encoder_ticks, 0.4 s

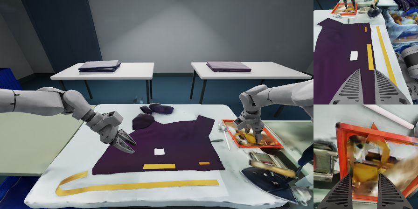R joints 40 -34 -142 -40 14 0 55, 617 -560 37, 8 -42 -90, 98 18 0, 76. L joints -62 70 139 -103 -48 2 -49, 457 158 132, 0 -62 -79, -100 0 0, 36. Base. Camera 51 23 647, 84 2 -54, 2 -100 -1
2501,1656,433,1589,2208,2053,2675,76,1342,2840,3631,872,1501,2076,1491,36,0,0,2048

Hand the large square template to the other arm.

2498,1658,434,1596,2208,2055,2676,72,1342,2840,3631,872,1501,2076,1491,37,0,0,2048
